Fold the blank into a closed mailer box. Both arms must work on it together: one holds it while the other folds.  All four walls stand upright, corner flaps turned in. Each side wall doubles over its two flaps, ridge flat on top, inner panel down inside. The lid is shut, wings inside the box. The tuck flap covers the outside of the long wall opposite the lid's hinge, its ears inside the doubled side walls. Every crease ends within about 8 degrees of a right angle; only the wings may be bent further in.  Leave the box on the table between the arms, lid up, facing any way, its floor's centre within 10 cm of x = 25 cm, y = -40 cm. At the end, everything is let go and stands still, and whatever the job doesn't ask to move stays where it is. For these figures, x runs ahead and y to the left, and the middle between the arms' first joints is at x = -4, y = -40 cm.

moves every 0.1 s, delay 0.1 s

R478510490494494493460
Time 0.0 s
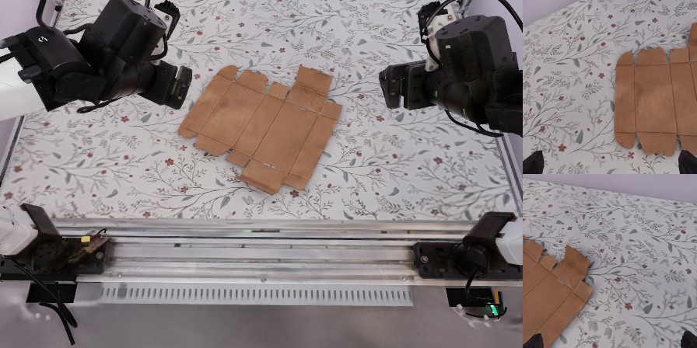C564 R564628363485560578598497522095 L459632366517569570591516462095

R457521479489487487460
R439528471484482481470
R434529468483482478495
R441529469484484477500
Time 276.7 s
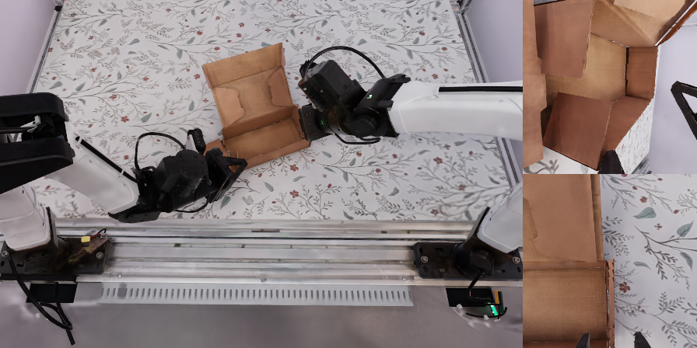C564 R527669367478580556593500538031 L494677344568542560540410519000

R501517501 L495507500499499503500
R501519502 L495507500499499503500
R501519503 L495506500499499503500
R501517505 L495506500499499503500
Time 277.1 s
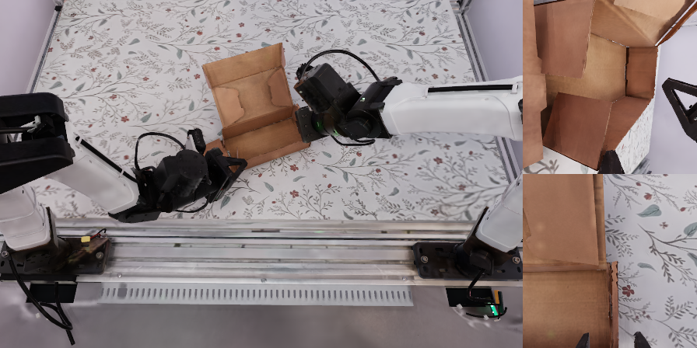C564 R526673368478580556593499538031 L494677344568542560540410519000

R500515505 L495506500499499503500
R500515506 L495507500499499503500
R500514507 L495507499499499503500
R501513507 L495507499499499503500
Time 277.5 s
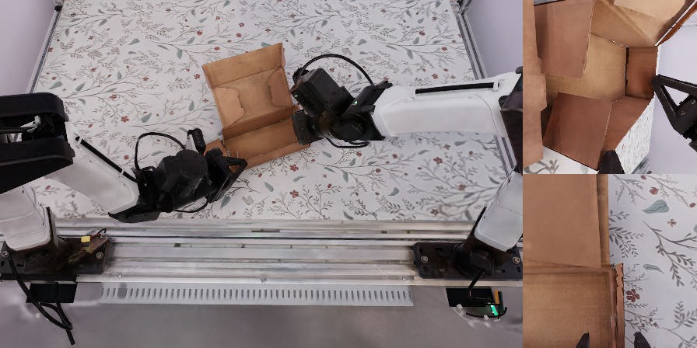C564 R525677369478580555593499538031 L494677344568542560540410519000

R501510507 L495506500499499503500
R501508507 L495506500499499503500
R500508507 L495506500499499503500
R500508507 L495506500499499503500
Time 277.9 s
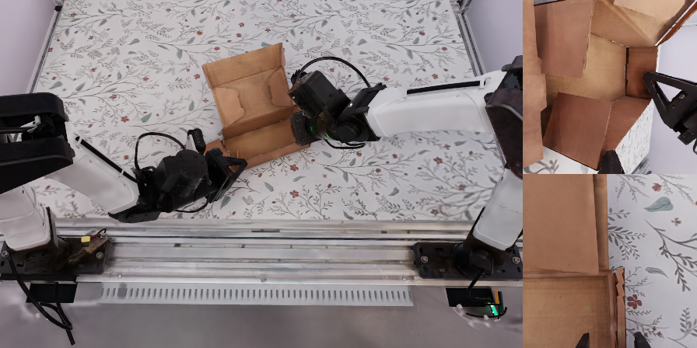C564 R525680370479581555593499537031 L494677344568542560540410519000

R500506506 L495506500499499503500
R500503505 L495506500499499503500
R500501504 L496506499499499503500
R500500503 L495506500499499503500
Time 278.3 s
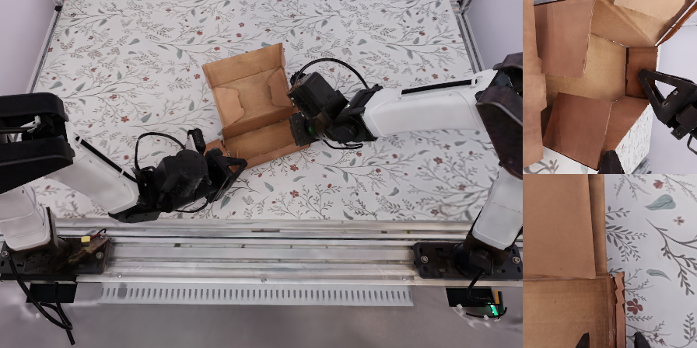C564 R525682371479581555593498537031 L494677344568542560540410519000

R501501503 L495507500499499503500
R501501502 L494507500499499503500
L495507499499499503500
L496506499499499503500
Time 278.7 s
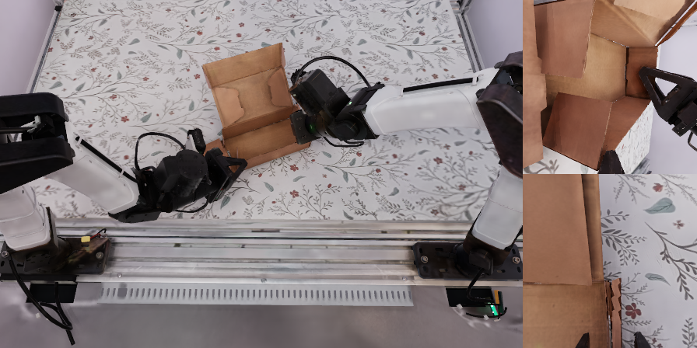C564 R525681372478581555593499538031 L494677344568542560540410519000

L496506500499499503500
L495506500499499503500
L494507500499499503500
L494507500499499503500
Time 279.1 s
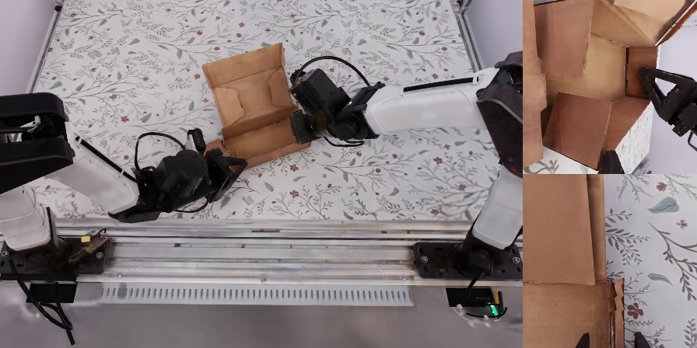C564 R524682372477581554592500539031 L494677344568542560540410519000

L495506500499499503500
R502500500501500500477 L496506500499499503500
R504500501500500500477 L496506500499499503500
R504500501500500500485 L495507500499499503500
R504501500 L495507499499499503500
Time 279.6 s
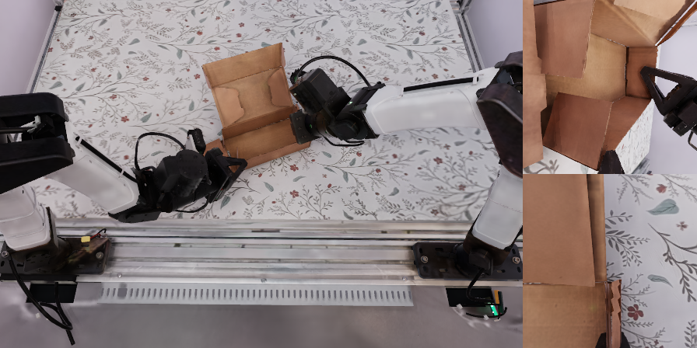C564 R524681372477581554592500539008 L494677344568542560540410519000

R504501499 L495507499499499503500
R504501499 L495507500499499503500
R504501499 L495507500499499503500
R504501499 L495507500499499503500
R504501499 L496506500499499503500
R504501499 L496506500499499503500
R504501499 L496506500499499503500
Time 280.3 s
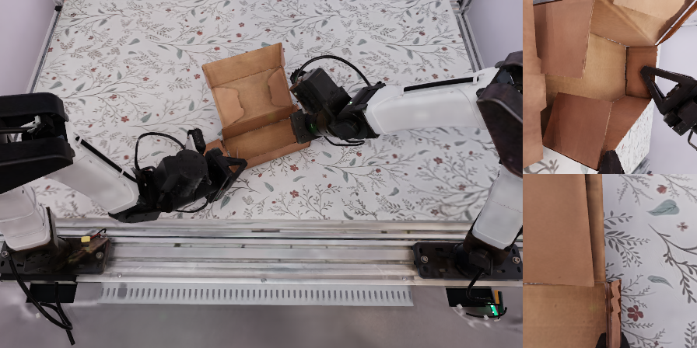C564 R524681372476581554592500539008 L494677344568542560540410519000

R504501499 L495507500499499503500
R504501499 L495507500499499503500
R504501499 L495506500499499503500
R503501499 L496506500499499503500
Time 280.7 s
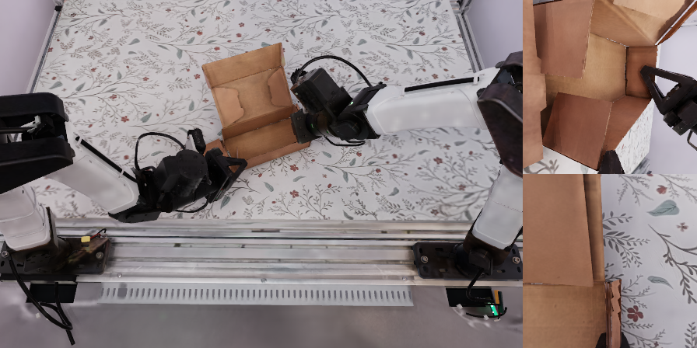C564 R524681372476580554592501539008 L494677344568542560540410519000

R503501499 L496506500499499503500
R503501499 L496506500499499503500
R503501499 L495506499499499503500
R503501498 L495507499499499503500
R503501499 L495507500499499503500
R503501499 L496506500499499503500
R503501499 L496506500499499503500
R503501499 L496506500499499503500
R503501499 L495506500499499503500
R503501499 L495501500499499503500
R502501499 L495495500499499503500
R502501499 L495486500499499503500
L495480500499499503500
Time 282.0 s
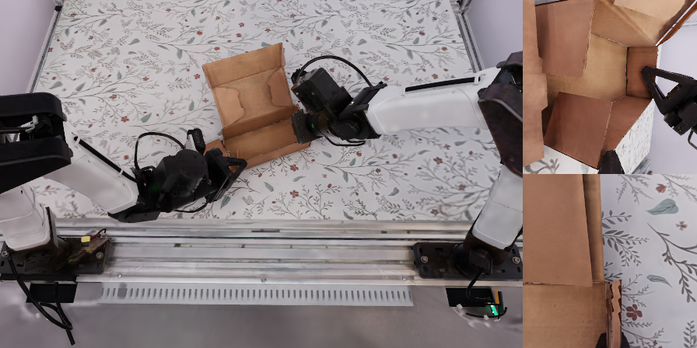C564 R525681372476581554592501539008 L494677344567544560541411519000

L497472500
L502463502
L503458504505508502500
L509446507511517503500
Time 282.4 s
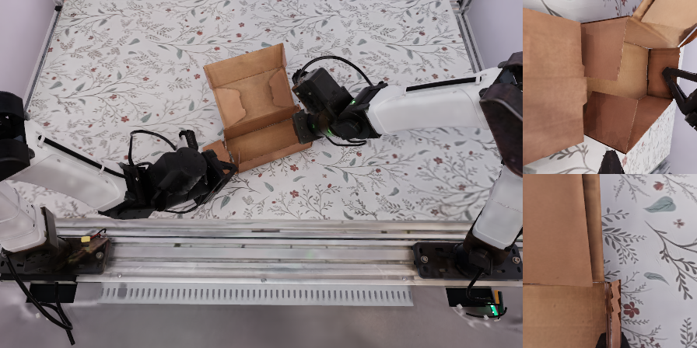C564 R525682372477581554592500539008 L487680341560557556554419524000

L515432511515525502500
L519427512518531502500
L522434511519534504500
L522443510520536506500
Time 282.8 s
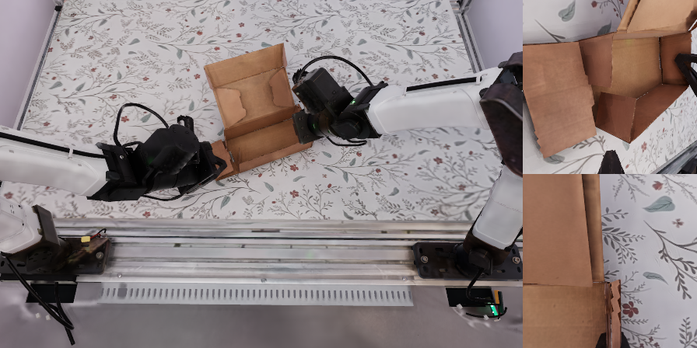C564 R526682372477581554592500539008 L483675342559566546571430510000

L524449511520537507500
L525451513521538507500
L526453516521538506500
L526457517521538507500
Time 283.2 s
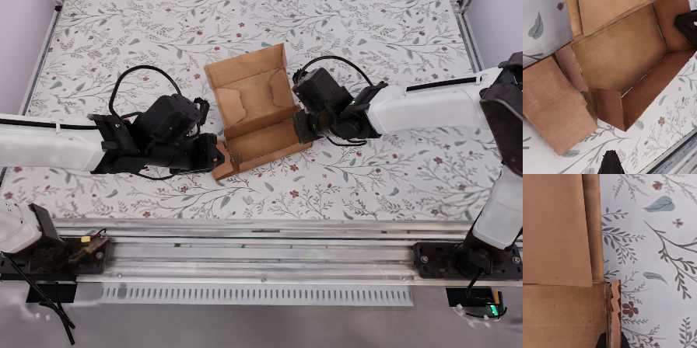C564 R526682372477581554592500539008 L483672343557576530582446481000

L524461517521538507500
L524461519522537507500
L524461520522537507500
L524462522522537507500
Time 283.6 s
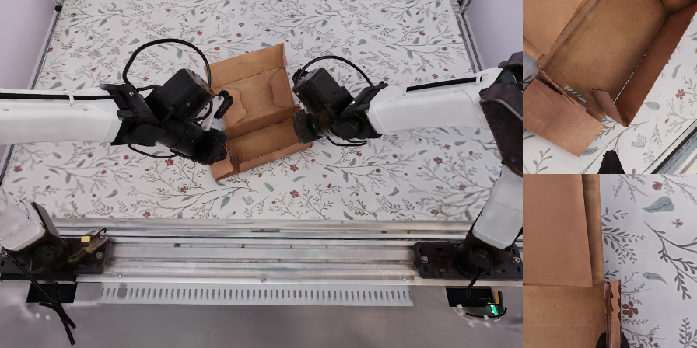C564 R526682372477581554592500539008 L484671344549586516579464450000

L523466522522537507500
L522470523522536507500
L520479521522536508500
L520486521523536508500
